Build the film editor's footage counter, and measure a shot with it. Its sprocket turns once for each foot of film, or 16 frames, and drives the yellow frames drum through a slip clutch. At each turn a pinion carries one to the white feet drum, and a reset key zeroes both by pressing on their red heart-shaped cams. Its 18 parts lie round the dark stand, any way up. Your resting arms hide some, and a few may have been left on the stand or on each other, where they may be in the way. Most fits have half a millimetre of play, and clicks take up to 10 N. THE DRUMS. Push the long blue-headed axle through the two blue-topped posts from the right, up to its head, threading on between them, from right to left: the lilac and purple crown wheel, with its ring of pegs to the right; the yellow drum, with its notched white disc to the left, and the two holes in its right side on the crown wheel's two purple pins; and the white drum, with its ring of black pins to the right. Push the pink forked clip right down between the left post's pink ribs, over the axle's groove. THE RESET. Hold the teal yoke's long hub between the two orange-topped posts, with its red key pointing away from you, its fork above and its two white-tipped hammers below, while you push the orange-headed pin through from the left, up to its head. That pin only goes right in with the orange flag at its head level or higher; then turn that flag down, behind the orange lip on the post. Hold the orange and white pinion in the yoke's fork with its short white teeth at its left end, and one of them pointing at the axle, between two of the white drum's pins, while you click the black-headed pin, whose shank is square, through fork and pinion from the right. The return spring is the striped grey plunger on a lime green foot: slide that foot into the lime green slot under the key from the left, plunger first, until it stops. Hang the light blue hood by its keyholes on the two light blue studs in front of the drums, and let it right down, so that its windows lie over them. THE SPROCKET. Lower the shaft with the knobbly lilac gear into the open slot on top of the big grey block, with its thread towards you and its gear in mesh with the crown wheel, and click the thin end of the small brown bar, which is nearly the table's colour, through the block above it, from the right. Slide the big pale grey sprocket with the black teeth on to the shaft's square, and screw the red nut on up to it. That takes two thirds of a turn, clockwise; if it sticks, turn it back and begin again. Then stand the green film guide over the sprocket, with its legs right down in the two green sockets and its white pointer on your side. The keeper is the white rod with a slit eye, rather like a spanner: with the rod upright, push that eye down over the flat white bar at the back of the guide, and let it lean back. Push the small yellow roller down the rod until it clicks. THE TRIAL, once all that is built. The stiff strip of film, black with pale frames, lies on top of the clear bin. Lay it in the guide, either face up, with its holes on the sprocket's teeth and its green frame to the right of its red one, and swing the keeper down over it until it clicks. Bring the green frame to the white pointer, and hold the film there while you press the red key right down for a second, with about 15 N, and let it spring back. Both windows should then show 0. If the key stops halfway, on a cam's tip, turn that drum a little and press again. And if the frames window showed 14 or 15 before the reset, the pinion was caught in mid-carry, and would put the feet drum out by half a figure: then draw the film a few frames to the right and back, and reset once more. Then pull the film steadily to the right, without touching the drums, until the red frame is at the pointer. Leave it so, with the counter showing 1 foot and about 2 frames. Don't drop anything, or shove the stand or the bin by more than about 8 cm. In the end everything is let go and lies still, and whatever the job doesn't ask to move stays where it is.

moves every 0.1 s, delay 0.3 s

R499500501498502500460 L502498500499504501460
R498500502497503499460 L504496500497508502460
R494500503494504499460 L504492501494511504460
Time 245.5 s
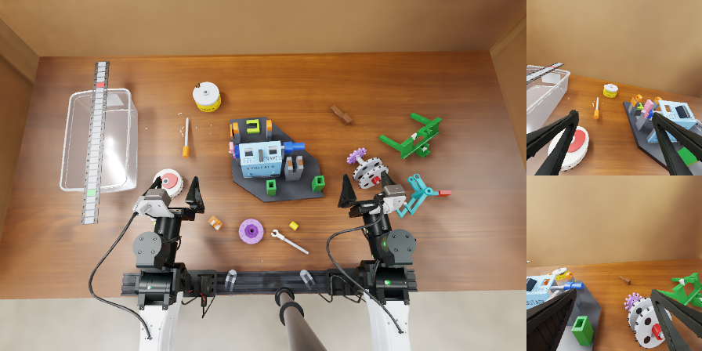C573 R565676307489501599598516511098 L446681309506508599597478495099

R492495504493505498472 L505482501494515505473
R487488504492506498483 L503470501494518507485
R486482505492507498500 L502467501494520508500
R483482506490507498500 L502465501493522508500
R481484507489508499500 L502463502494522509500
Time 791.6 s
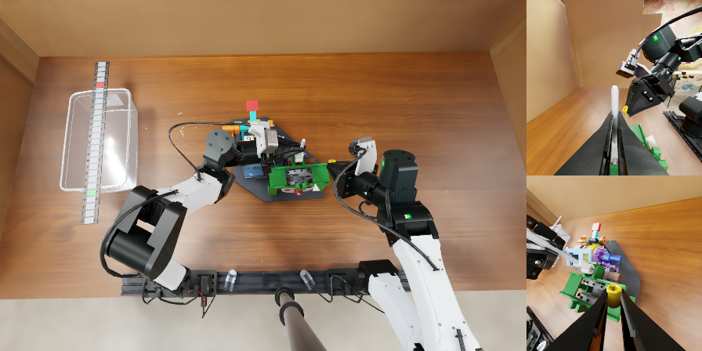C573 R545675316451559564587539530017 L527666324599495509509500400007

L501505499
L501505499
L501505499
L501505499
L500505499
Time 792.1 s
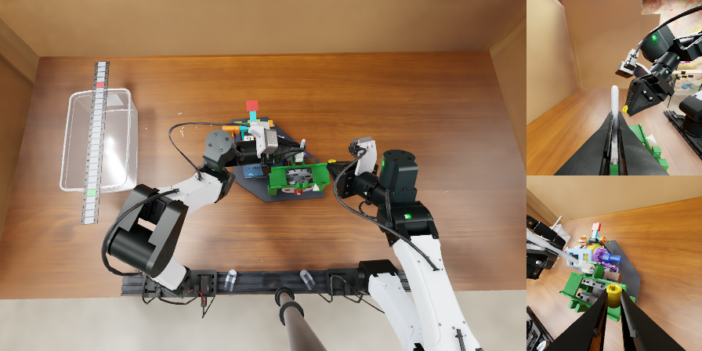C573 R545675316451559564587539530017 L527666324599494509509501400007

L500505499
L500505500
L500505500
L499505500
L499505500
L499505500
L500504500
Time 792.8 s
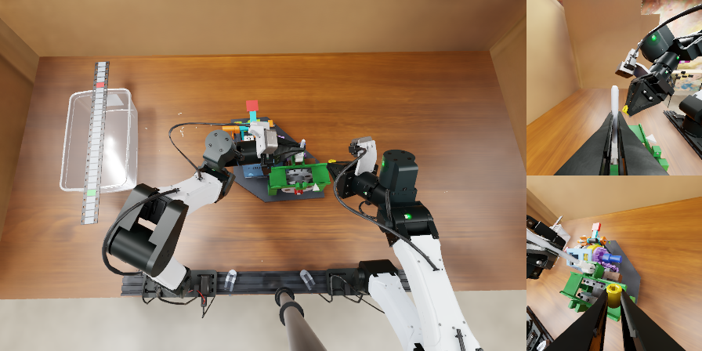C573 R545675316451559564587539530017 L527666324599494509509502400007

hold
L500494499
L499494499
L499496499
L500498499
L500500499
L500502499500500500493
L500504499
L500506499
L500506499
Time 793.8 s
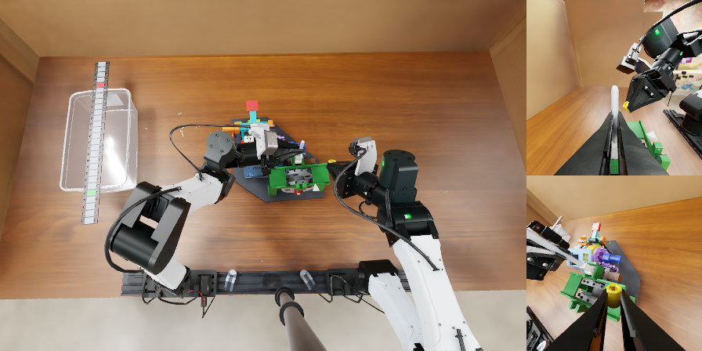C573 R545675316451559564587539530017 L527669324599495509509499400007

L500505500
L500505500
L500505500
L500505500
L500503500
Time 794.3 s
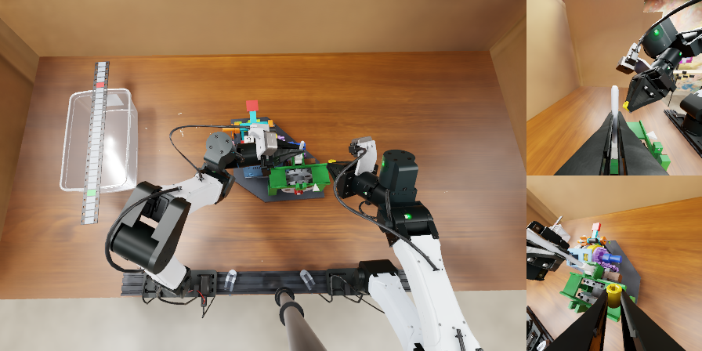C573 R545675316451559564587539530017 L527669324599495510510500400007

L500502499
L500502499
L500502499
L500502499
L500502499
L500502499
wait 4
L500501502494500500493
L500501506488500500493
L500501508484500499493
L500500509482501499493
L501501510481501499493
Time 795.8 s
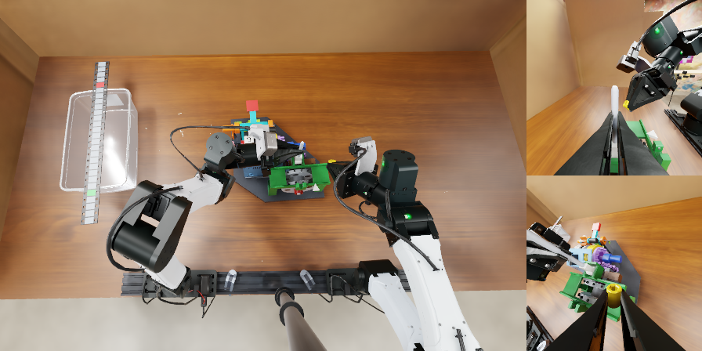C573 R545675316451559564587539530017 L526670324599495511511498401007

L501500510481502498493
L501501509483502498493
L501502509485502499493
L501501505490502500493
L502500503493502500493
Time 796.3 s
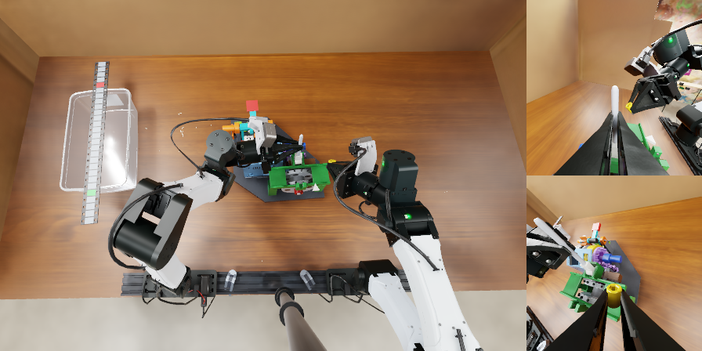C573 R545675316451559564587539530017 L526671327599495513512479403007

L502499502496502500493
L502499501497502500493
L502500501497502500493
L502500501497502500493
hold
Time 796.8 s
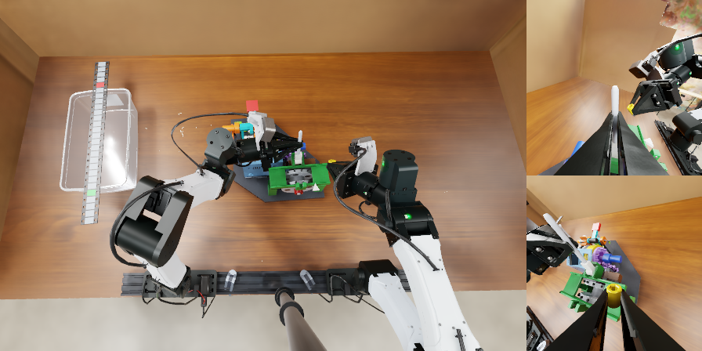C573 R545675316451559564587539530017 L526671328599496513512473405007

hold
hold
L500499500501501500517
L500499500501500500517
L500498500501500500512
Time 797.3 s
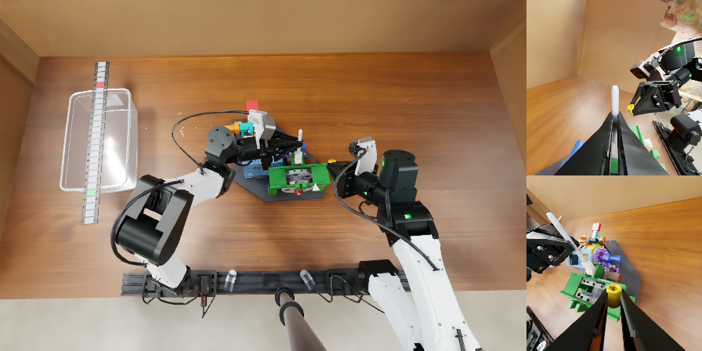C573 R545675316451559564587539530017 L526671329599496512511469405007

L499490501504499499500
L499489501504499498500
L499489501504499498500
L500490501504499498500
L500492501503499499500
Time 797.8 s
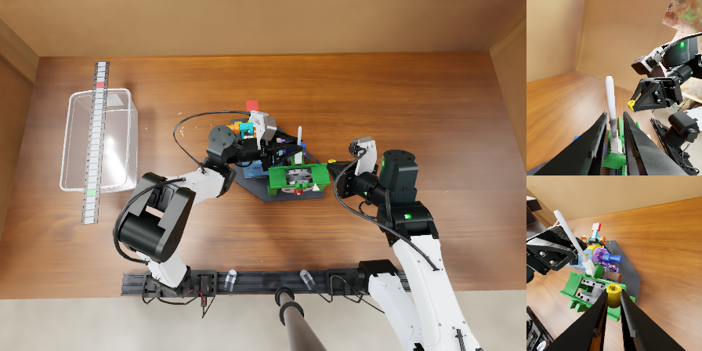C573 R545675316451559564587539530017 L526674328599498511509466406023

L491493498
L483493495503501499500
L470494492
L463499490
L472503489497503501500
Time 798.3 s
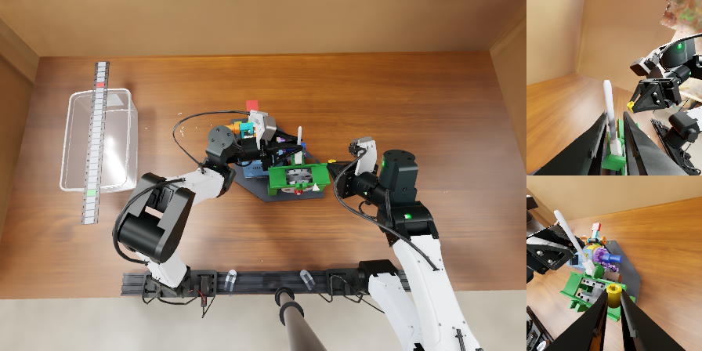C573 R545675316451559564587539530017 L526672329599497511509469405023

L476502489496504501500
L478503489496503501500
L477503490497502501500
L481503490497502501500
L486503491497502501500
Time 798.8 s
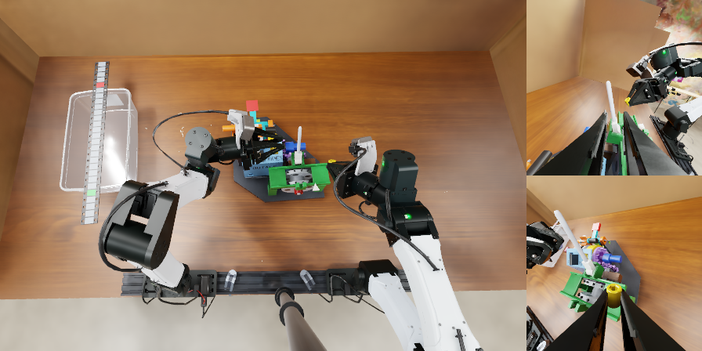C573 R545675316451559564587539530017 L514670328599496511509472404023

L489504493497502500500
L489504494497501500500
L489506495495500501500
L490507496494500501500
L490505496496500500500
